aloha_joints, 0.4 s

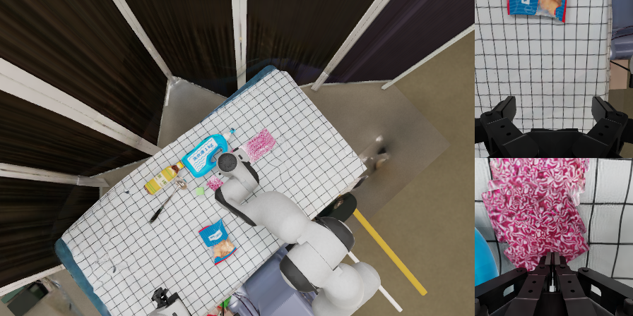R joints 2 33 3 -116 -2 147 50, 592 -196 23, -2 0 -100, -100 -2 2, 1. L joints -1 -42 0 -154 1 112 46, 325 248 309, 0 1 -100, -100 3 0, 85. Camera 508 -176 1351, 8 -6 -99, -60 -80 0
[-0.015, -0.733, 0.007, -2.681, 0.012, 1.947, 0.801, 1.00, 0.033, 0.567, 0.054, -2.019, -0.039, 2.562, 0.876, 0.02]

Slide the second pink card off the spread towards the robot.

[-0.015, -0.733, 0.007, -2.681, 0.012, 1.947, 0.801, 1.00, 0.081, 0.531, 0.041, -2.132, -0.045, 2.662, 0.973, 0.00]
